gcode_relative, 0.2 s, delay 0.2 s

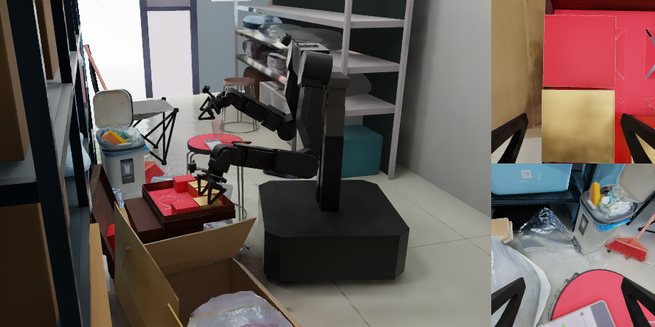R 580 -247 219, 84 -12 -52, -2 -98 19, 99. L 529 428 80, 37 23 -90, 38 -92 -8, 100. Base. Camera 426 2026 790, -2 -94 -34, -100 3 0

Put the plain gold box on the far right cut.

T1 G91 G1 X0.0 Y0.0 Z0.0 A0.0 B0.0 C0.0 S99.2
T2 G91 G1 X-0.7 Y2.3 Z-4.6 A0.2 B0.2 C0.2 S99.4
